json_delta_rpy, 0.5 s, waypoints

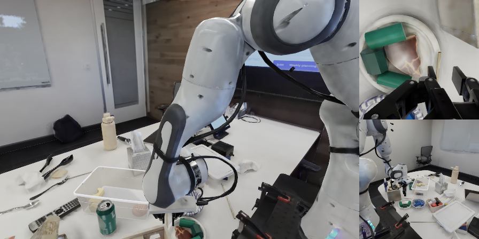R 421 209 86, 0 0 -100, 67 74 0, 29. Camera 79 545 657, 63 -70 -35, -74 -68 3

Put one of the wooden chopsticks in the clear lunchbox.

{"arm": {"position": {"x": -2.0, "y": 4.4, "z": -48.4}, "rotation": {"roll": 0.0, "pitch": -0.1, "yaw": 0.1}, "grip": 0.32}}
